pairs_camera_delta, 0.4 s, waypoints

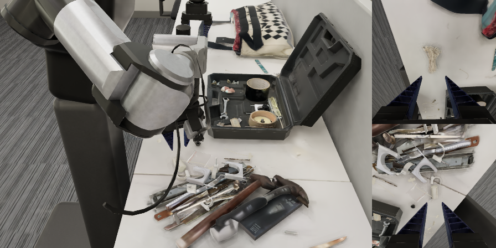R -19 58 964, 1 82 57, -92 23 -32, 39. L 45 -362 1488, 2 82 57, 99 6 -11, 62. Camera 670, -1 -82 -57

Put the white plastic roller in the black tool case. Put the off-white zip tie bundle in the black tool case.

R: position x=+1 y=+30 z=+18 rotation rx=+0.0 ry=-0.1 rz=+0.1 grip=+1 | L: position x=-4 y=+50 z=+36 rotation rx=+0.0 ry=+1.3 rz=+1.0 grip=+1
